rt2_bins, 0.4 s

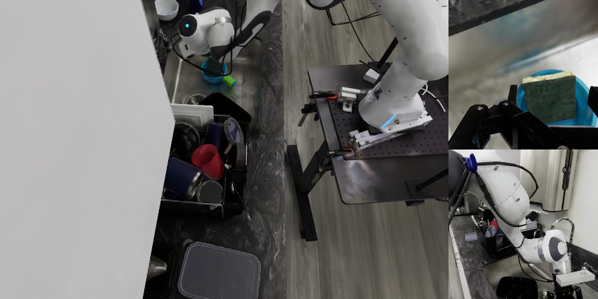R 580 -391 -44, -24 -45 -86, -85 52 -4, 77. Camera 598 572 926, -3 -46 -89, -100 7 0

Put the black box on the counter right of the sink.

0 117 152 133 143 113 74 152
